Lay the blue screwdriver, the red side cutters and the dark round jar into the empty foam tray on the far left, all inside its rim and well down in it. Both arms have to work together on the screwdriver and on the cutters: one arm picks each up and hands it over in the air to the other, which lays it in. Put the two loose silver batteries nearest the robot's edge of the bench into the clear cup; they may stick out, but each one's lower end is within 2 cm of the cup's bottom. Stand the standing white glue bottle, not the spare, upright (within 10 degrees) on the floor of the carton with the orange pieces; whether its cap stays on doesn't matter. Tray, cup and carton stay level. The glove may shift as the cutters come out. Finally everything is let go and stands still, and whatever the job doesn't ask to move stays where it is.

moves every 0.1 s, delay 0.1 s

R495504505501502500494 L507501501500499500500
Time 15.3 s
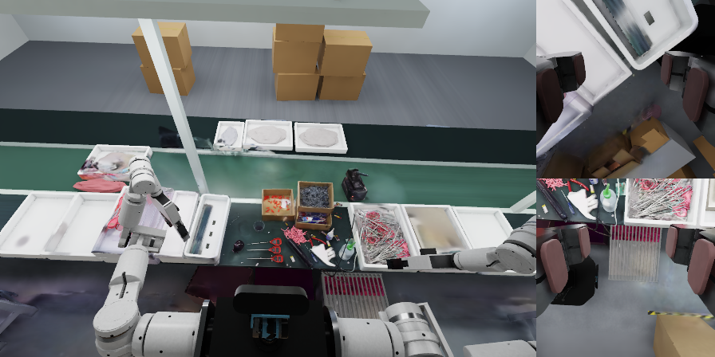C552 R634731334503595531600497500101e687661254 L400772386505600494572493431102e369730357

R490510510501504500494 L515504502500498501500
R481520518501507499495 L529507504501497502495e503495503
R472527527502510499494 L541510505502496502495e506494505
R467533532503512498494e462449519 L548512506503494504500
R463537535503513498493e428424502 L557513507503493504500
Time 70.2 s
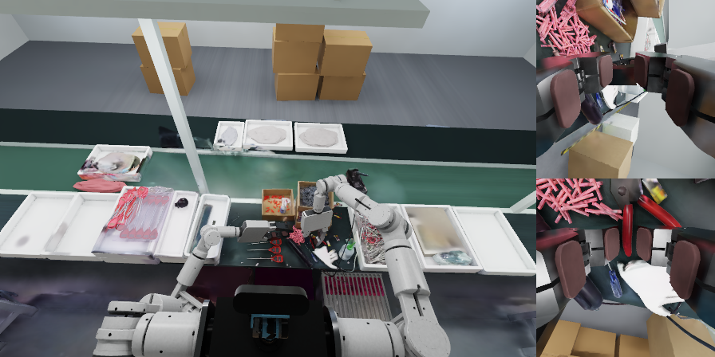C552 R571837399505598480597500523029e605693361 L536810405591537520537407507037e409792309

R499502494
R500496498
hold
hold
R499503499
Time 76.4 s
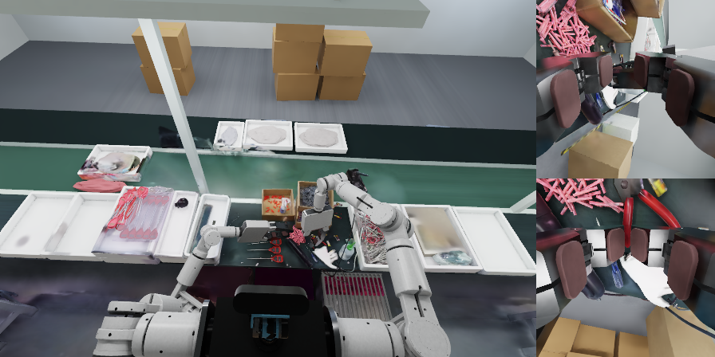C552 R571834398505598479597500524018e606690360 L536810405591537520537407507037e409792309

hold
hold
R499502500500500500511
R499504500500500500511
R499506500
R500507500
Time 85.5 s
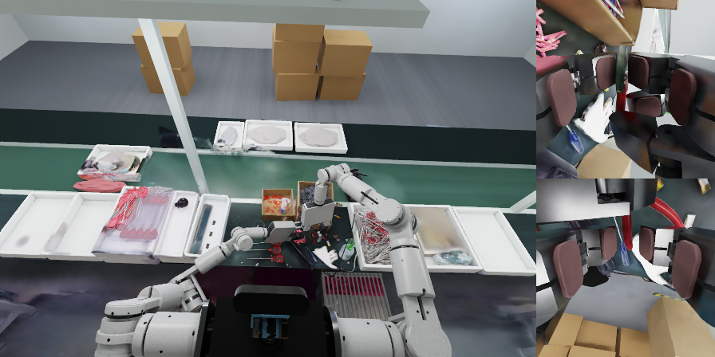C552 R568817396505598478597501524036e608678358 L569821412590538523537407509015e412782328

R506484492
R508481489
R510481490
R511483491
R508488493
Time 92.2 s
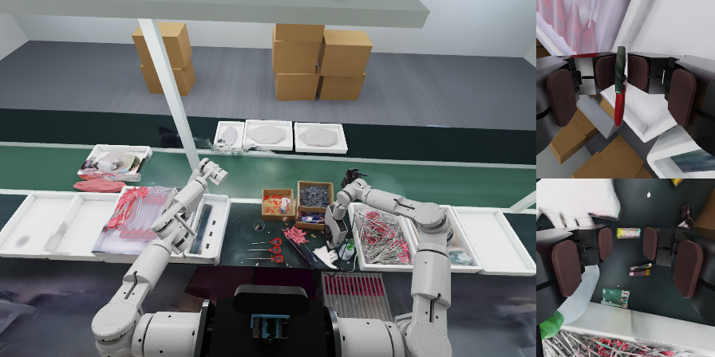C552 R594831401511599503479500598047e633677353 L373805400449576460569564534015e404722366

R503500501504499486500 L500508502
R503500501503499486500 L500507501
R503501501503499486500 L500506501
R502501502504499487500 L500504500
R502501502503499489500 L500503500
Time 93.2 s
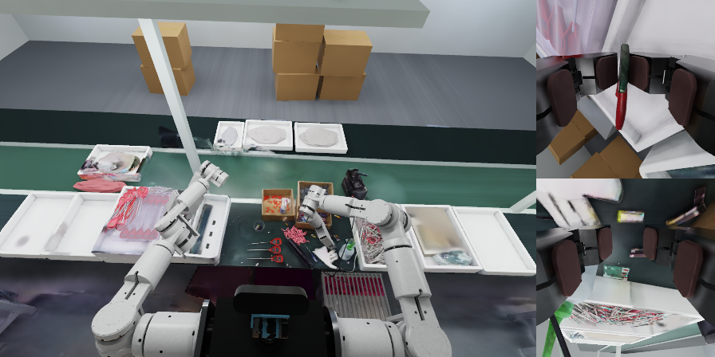C552 R597832402545589511477500597047e598679357 L373810401449576460569564533015e407721366

hold
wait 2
L500499500500500500522
L500499500500500500522
L500500500500500500506
hold
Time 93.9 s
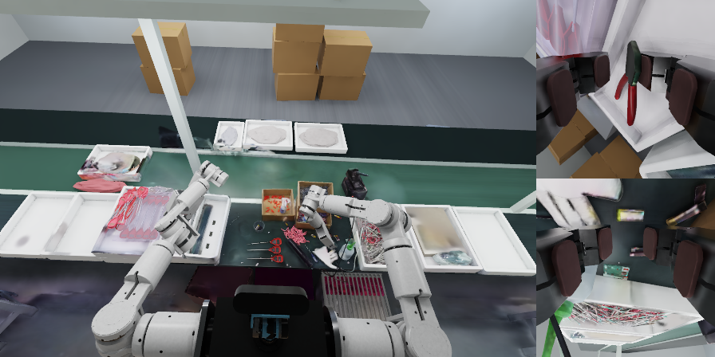C552 R597832402546588511477500597047e598679357 L373810401449576460569564533038e407722366

L502499501500501501500
L504497502501502501500
L507494503502504502500e492519497
L509492504503506503500
L513489504503507502500
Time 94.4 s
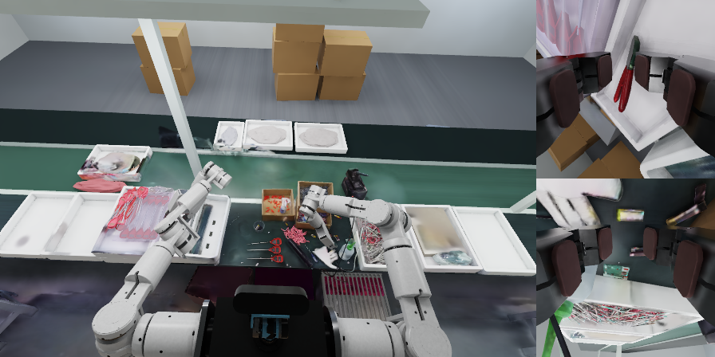C552 R597831402546588511477500597047e598679357 L377807403444576466569565531037e405726365

L515485505503509502500
L520481503505509498500
L526478502506509493500
L532475500506510486500
L539472497507511480500
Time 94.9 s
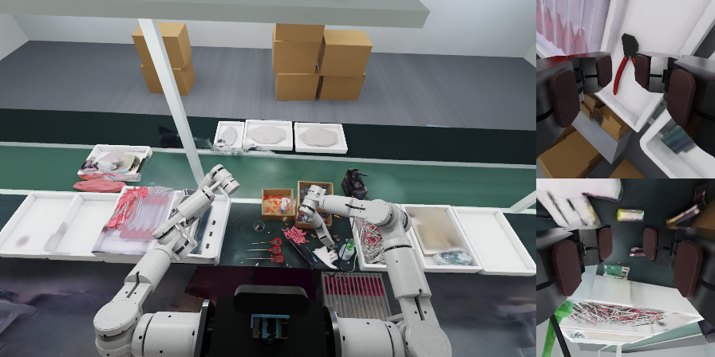C552 R597831402546588511477500597047e598679357 L387797404445581481578558524036e401733364

L537473497507510479500
L534475498506509480500
L524482499505506486500
L515489499503503492500
L507495499501501496500
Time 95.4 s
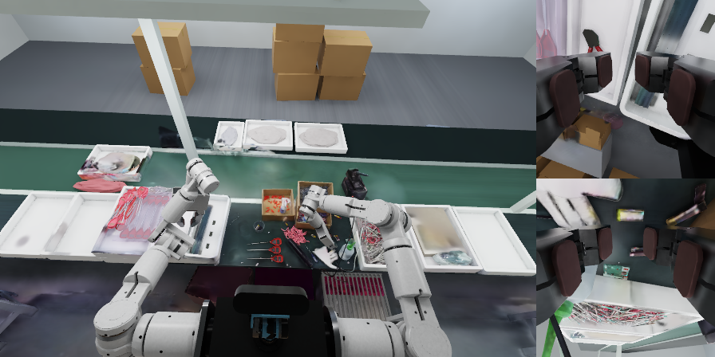C552 R597831402546588511477500597047e598679357 L404785402472596496595528515036e396735362

hold
hold
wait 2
R500502500500500500505
R500504501500500500505
R501507501
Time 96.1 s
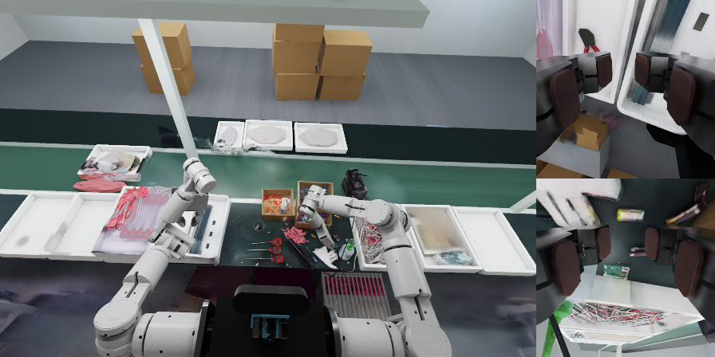C552 R597832402546588511477500597052e597680358 L405784401475597496596526515036e396736362

R501510501
R500509500
R500506500
R500504500
R500503500
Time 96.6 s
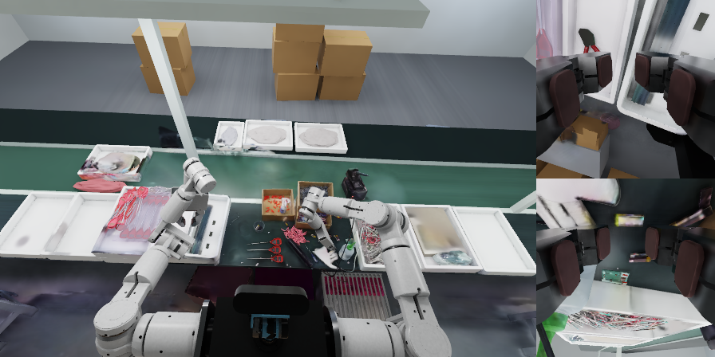C552 R598836402546588510477500597052e597683358 L405784401475597496596526515036e396736362

R500502500
R500502500
R500502500
R500502500
hold
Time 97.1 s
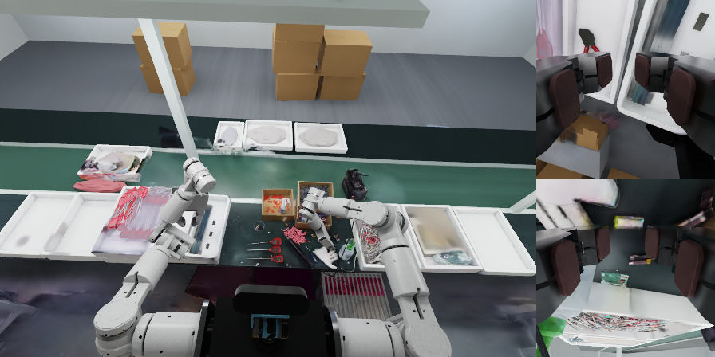C552 R598837402546588511478500597051e597683358 L405784401475597496596526515036e396736362

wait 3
R499501499
R498502499
R499502499
hold
R500500500
hold
hold
R500501499500500500491
R500501499500500500491
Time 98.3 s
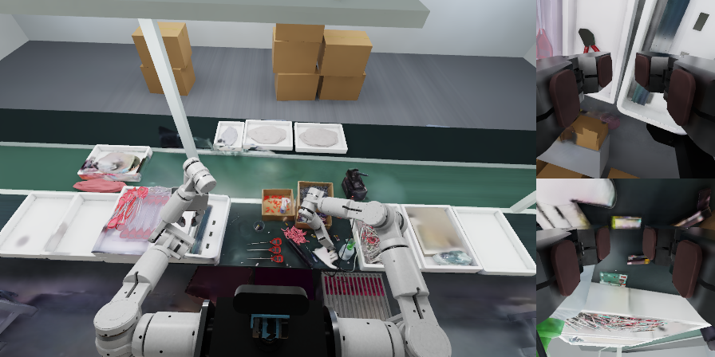C552 R597837403546588511478499597037e596684358 L405784401475597496596526515036e396736362

R500501500500500500496
R500502500500500500492
R500502500500500500507
hold
R500500500
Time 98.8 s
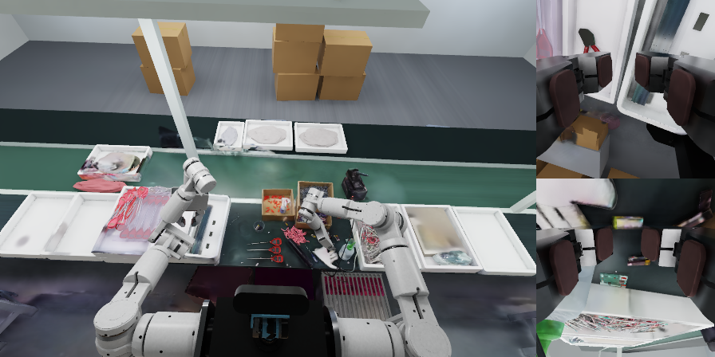C552 R597837403546588511478499598034e596684358 L405784401475597496596526515036e396736362

R500499500
R500495500
R500492500
R500492499
R500491500
R500493501
R500495501
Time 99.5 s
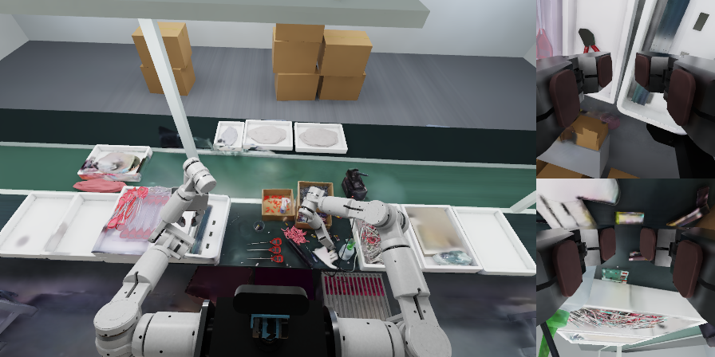C552 R597834402546588511477500597036e597682358 L405784401475597496596526515036e396736362

R500498500
hold
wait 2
R499501500500500500512
R499501500500500500512
R499504500
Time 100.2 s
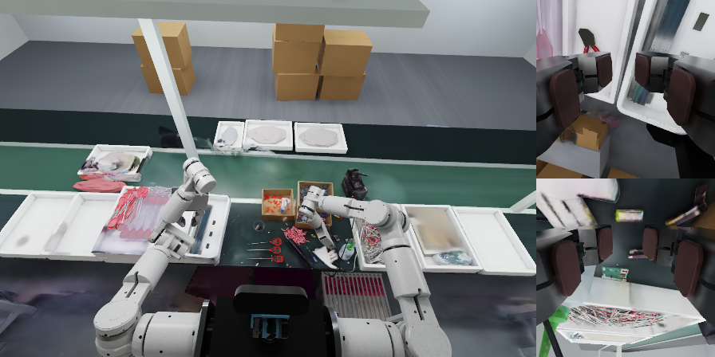C552 R597833402546588511477500597046e597681358 L405784401475597496596526515036e396736362

R500506500
R500507500
R500507500
R500505500
R500503500
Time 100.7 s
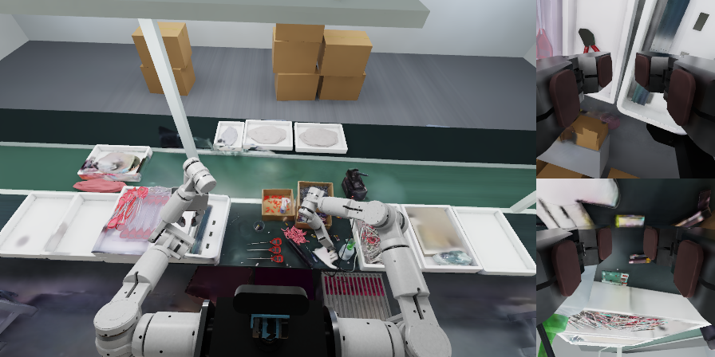C552 R597836402546588511478500597047e596683358 L405784401475597496596526515036e396736362

R500502500
R500502500
R500502500
R500502500
hold
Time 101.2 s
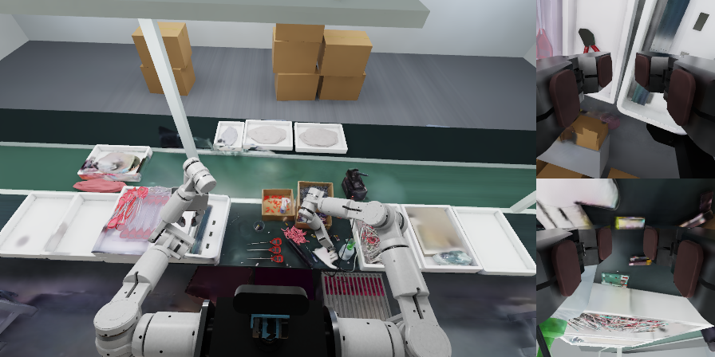C552 R597837402546588511478500597047e596684358 L405784401475597496596526515036e396736362

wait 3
R500501500500500500492
R500501500500500500492
R500501500500500500495
R500501500500500500494
hold
R499501500
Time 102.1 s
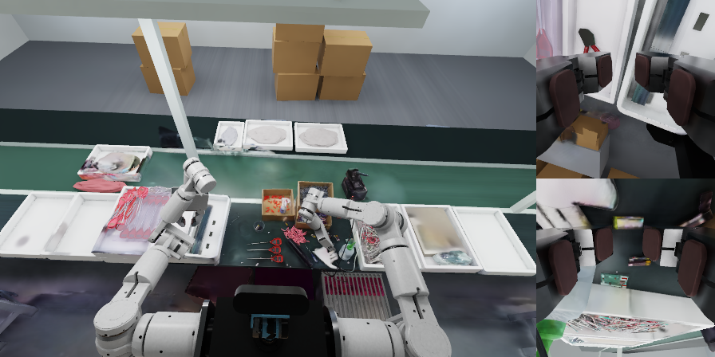C552 R597837402546588511478500598034e596684358 L405784401475597496596526515036e396736362

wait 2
R500499500
R500498500
R500496500
R500494500
R500493500
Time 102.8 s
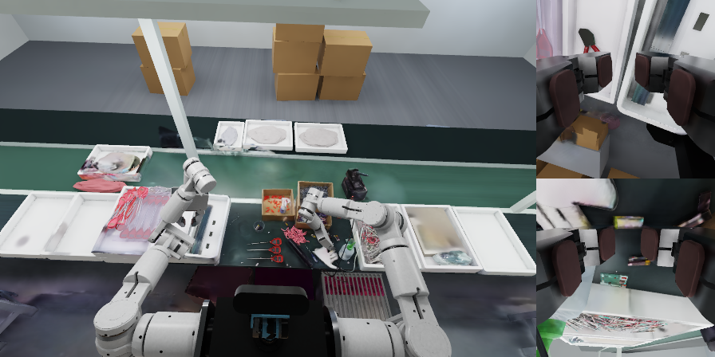C552 R597836403546588511478500597034e596683358 L405784401475597496596526515036e396736362

R500493500
R500494500
R500496500
R500498500
hold
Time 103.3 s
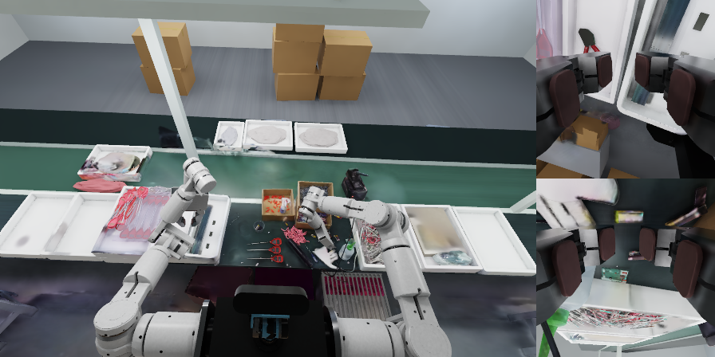C552 R597834402546588511478500597034e597681358 L405784401475597496596526515036e396736362

hold
hold
R500500500500500500515
R500501500500500500515
R499503500
R500505500
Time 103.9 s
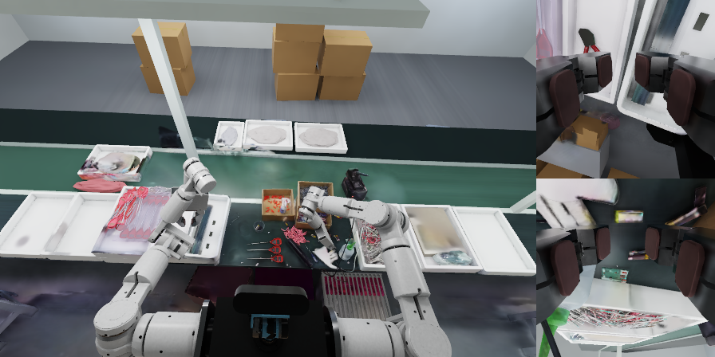C552 R597834402546588511478500597049e597681358 L405784401475597496596526515036e396736362

R501506500
R500506500
R500504500
R500503500
R500503500
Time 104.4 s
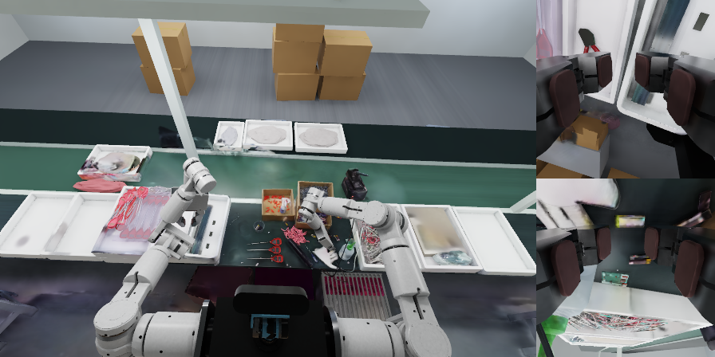C552 R597836402546588511478500597049e596683358 L405784401475597496596526515036e396736362

R500502500
R500502500
hold
R501501500500500500489
R501501500500500500488
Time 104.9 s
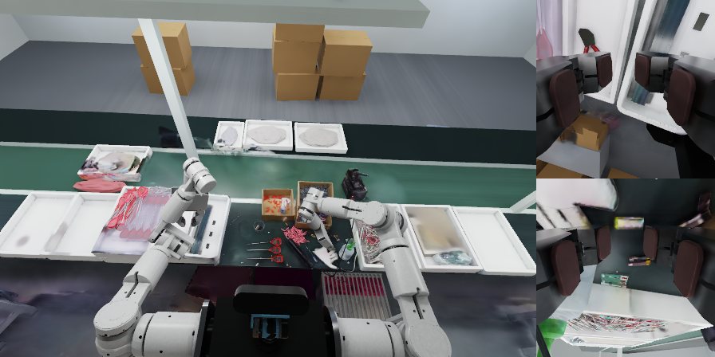C552 R597837402546588511478499598043e596684358 L405784401475597496596526515036e396736362

R500501500500500500493
R500501500500500500494
hold
R500501500500500500493
R500501500500500500495
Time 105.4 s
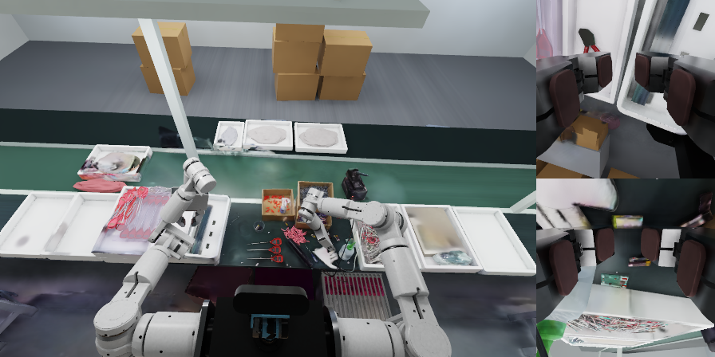C552 R597837402546588511478500598029e596684358 L405784401475597496596526515036e396736362

hold
hold
hold
hold
hold
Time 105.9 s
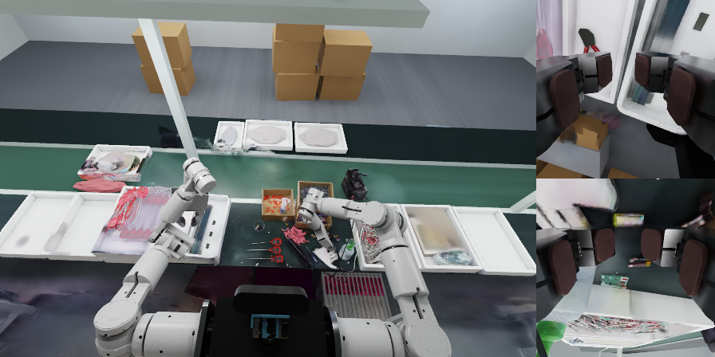C552 R597838402546588511478500598026e596684359 L405784401475597496596526515036e396736362

hold
hold
R500498500500500500516
R500497500500500500516
R500497501500500500515
R500497501500500500510
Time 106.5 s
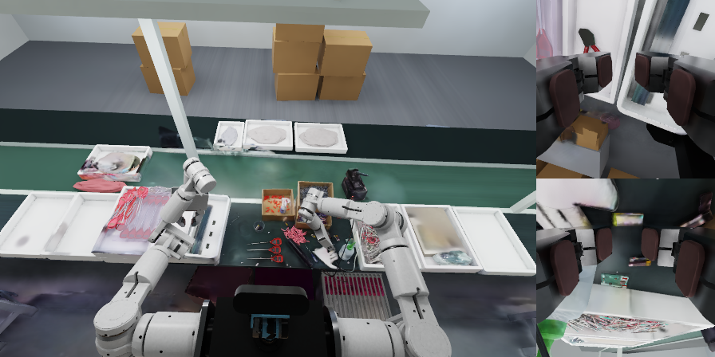C552 R597837402546588511478500598042e597683358 L405784401475597496596526515036e396736362

R500498500500500502500
R499499500499500505500
R499498500498500509500
R500498500497500512500
R501498499496500512500
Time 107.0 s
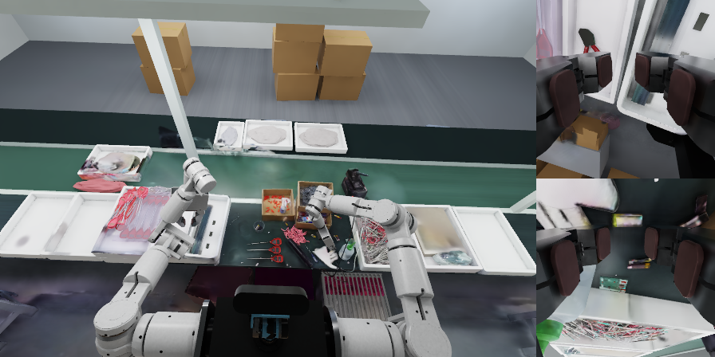C552 R596836402537593509477500597050e606680358 L405784401475597496596526515036e396736362

R500499500496500513500
R499499500497500514500
R501498500497501513500
R501500499497500511500
R500501500498500509500
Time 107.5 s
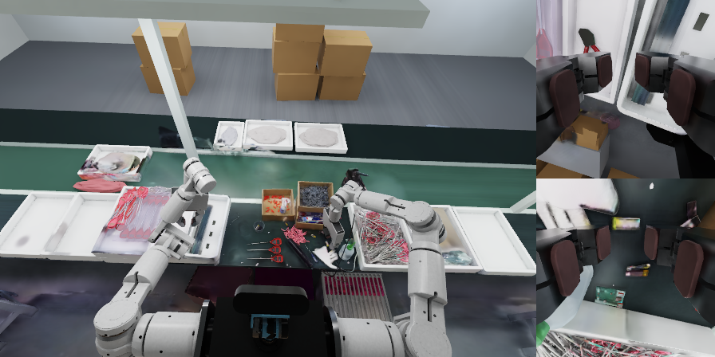C552 R596835403511599504475499597050e631679355 L405784401475597496596526515036e396736362

R501502500499501504500
R501503500
hold
hold
hold
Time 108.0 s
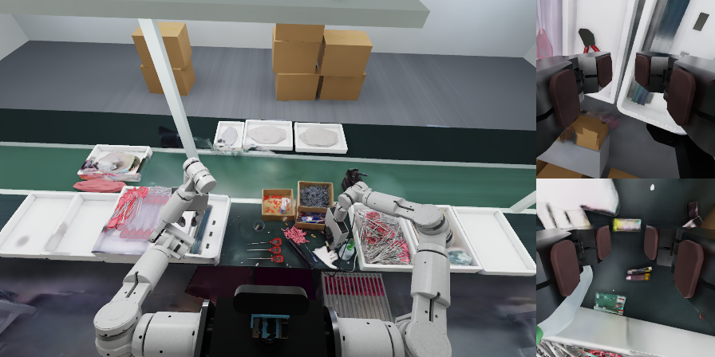C552 R596836402507600503476499597050e637680353 L405784401475597496596526515036e396736362

hold
R497500499
R493500498
R496501498
R499502499
R500502500
R500502500
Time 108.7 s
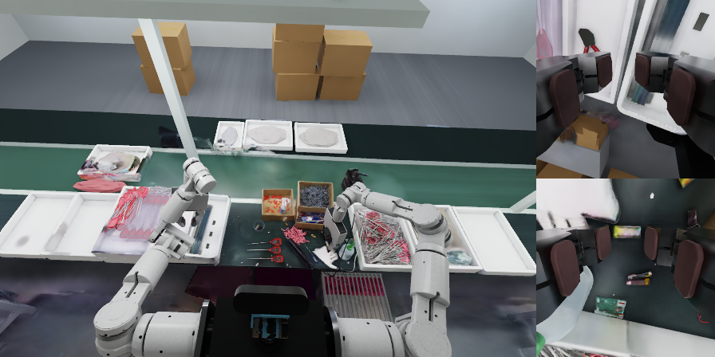C552 R594837402507600503476499597050e636680354 L405784401475597496596526515036e396736362

R500503500
R500502500
R500502500
hold
hold
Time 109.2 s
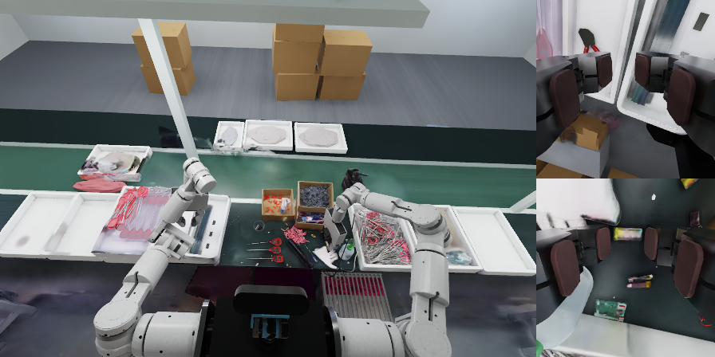C552 R594838401507600502476499597050e636681354 L405784401475597496596526515036e396736362

hold
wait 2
R500501500500500501489
R500501500500500501489
R501501500500500500492
R500501500500500500493
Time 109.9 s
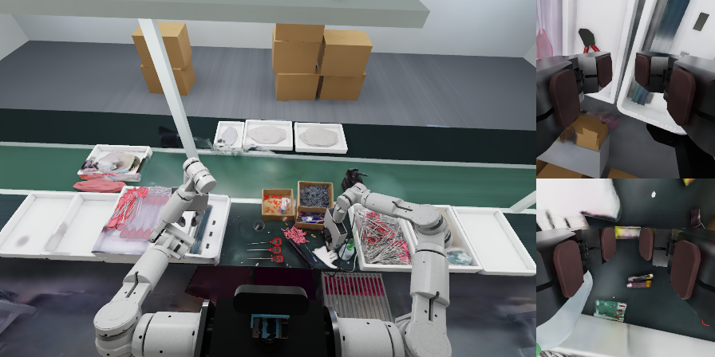C552 R594838402507600503476499597037e636681354 L405784401475597496596526515036e396736362

hold
R500501500500500500495
hold
hold
hold
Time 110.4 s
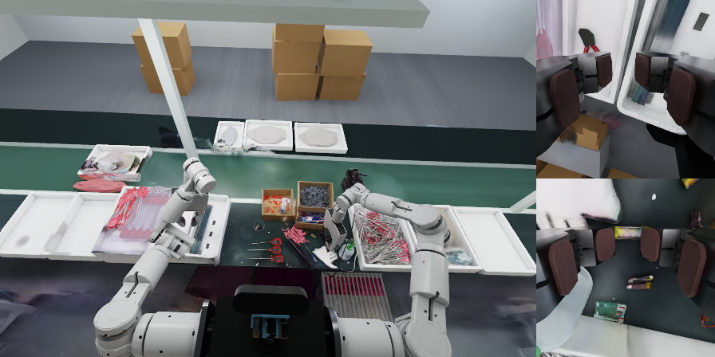C552 R594839401507600502476499597027e636681354 L405784401475597496596526515036e396736362

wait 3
R500498500
R500497500
R500495500
R500492500
R498491501500495499500
R497490501501492498500
R495492501502488497500
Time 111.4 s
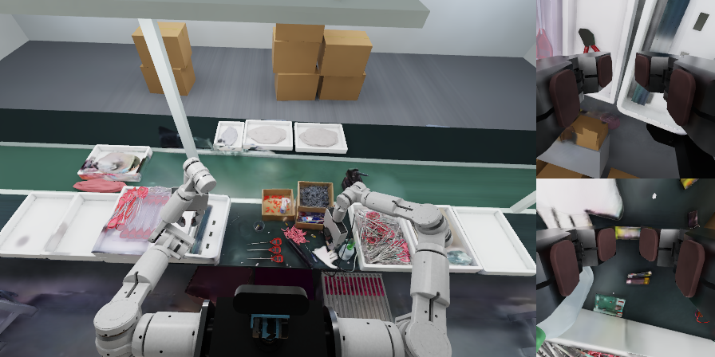C552 R593835402508600503470499595028e635679354 L405784401475597496596526515036e396736362

R494494501502484497500
R494496500502483496500
R494496501503483495500
R493496501503482496500
R493497500503481496500
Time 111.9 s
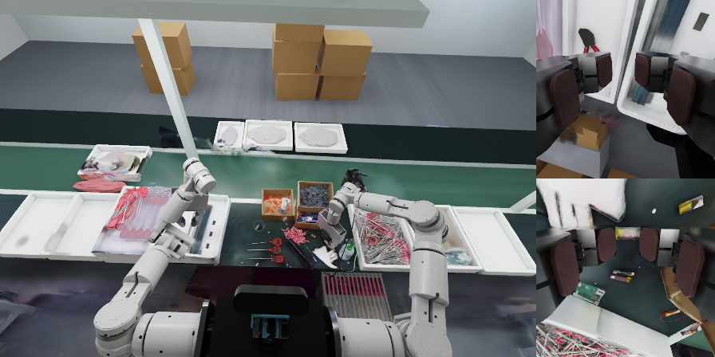C552 R591833402513599510444499583028e630675354 L405784401475597496596526515036e396736362

R493497500503482497500
R494497501503482497500
R494498500504482497500
R494498500504482498500
R495498500503481498500
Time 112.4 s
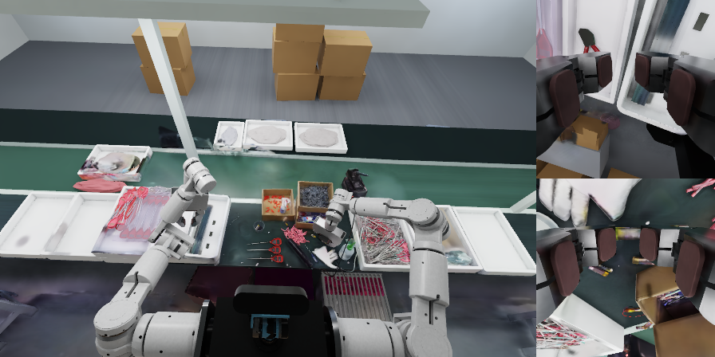C552 R587832402514597522418498558028e627671353 L405784401475597496596526515036e396736362

R494499500503482498500
R495498499504482498500
R495498499504481498500
R495499500503484499500e506496497
R496499500503486499500
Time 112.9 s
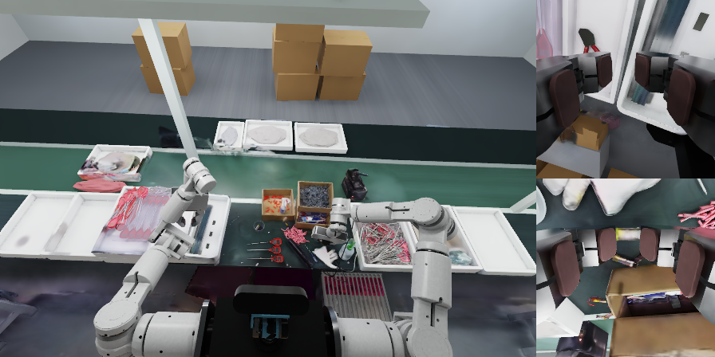C552 R584831403508594532403499526028e627667351 L405784401475597496596526515036e396736362

R498499500502490499500
R499499500501494499500
R499499500501497499500
hold
hold
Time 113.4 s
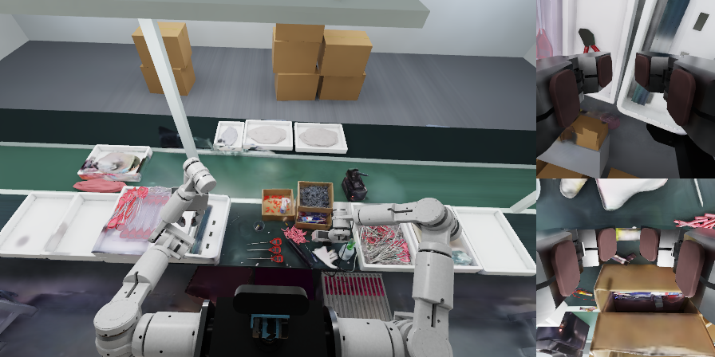C552 R583830403505593536401500512028e628665350 L405784401475597496596526515036e396736362

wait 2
R495499501500498500500
R490498502501497500500
R479495504501494501500
R469492505502491500500
R463490507502490500500
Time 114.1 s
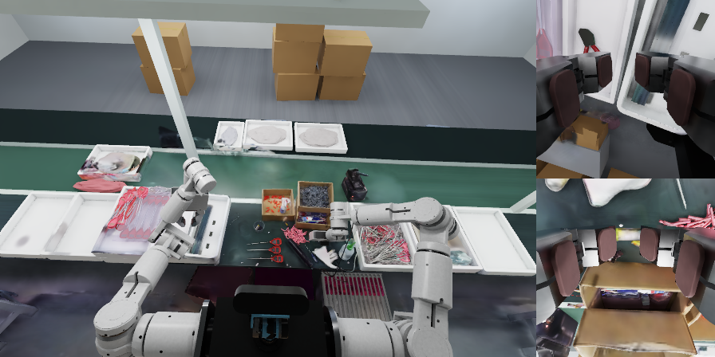C552 R577829404502593537400500505028e626665350 L405784401475597496596526515036e396736362

R458489508502487500500
R457490509503489501500
R456492508502490501500
R454494508502491500500
R453496509502493500500
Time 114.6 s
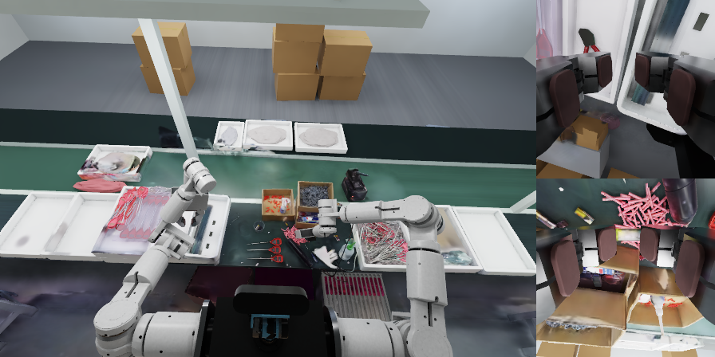C552 R554823410493591541401500484028e617665352 L405784401475597496596526515036e396736362

R451497509501492500500
R451498509501493501500
R451498508502494501500
R451498508502493500500
R452498508501493501500
